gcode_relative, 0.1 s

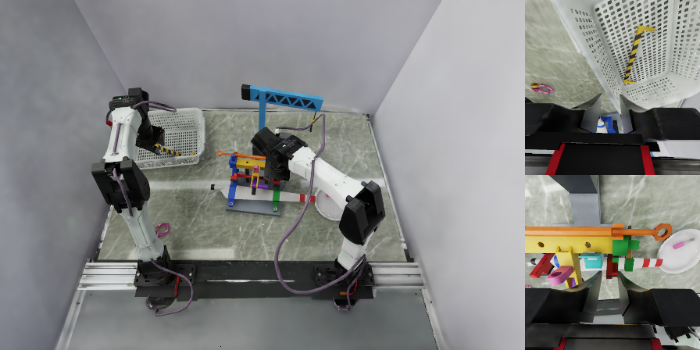R 306 -70 160, 43 -5 -90, -12 -99 -1, 32. L 426 367 162, 15 20 -97, 96 -25 10, 38. Camera -150 -2 952, 50 -2 -86, 0 -100 2

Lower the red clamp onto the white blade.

T1 G91 G1 X0.0 Y0.0 Z0.0 A0.0 B0.0 C0.0 S31.8
T2 G91 G1 X13.6 Y1.0 Z-3.8 A0.8 B-1.5 C-0.4 S37.0
